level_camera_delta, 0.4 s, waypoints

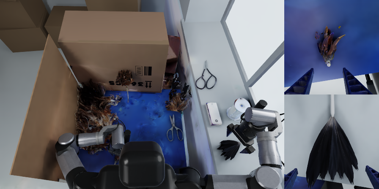R 507 1022 256, 1 99 -13, 43 -12 -89, 103. L -182 1247 228, -12 98 -17, 94 5 -33, 47. Camera 1312, -1 87 49, 100 1 0

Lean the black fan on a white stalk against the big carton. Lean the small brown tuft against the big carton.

R503555490499501502500 L491549487499503500499
